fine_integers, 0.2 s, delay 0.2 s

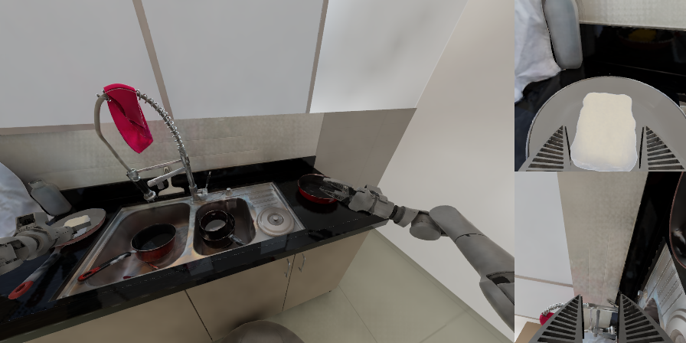R 590 -283 181, 58 81 9, 18 -1 -98, 45. L 466 832 27, 67 51 -55, 61 -80 0, 93. Base. Camera 51 26 559, 87 0 -50, 0 -100 0
59045,-28344,18070,-14662,3499,-6233,4459,46609,83234,2738,-23887,-8043,-12936,9330,0,0,0

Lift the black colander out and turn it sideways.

59044,-28345,18069,-14659,3503,-6239,4545,46352,83106,5483,-23779,-8133,-13060,9519,0,0,-1
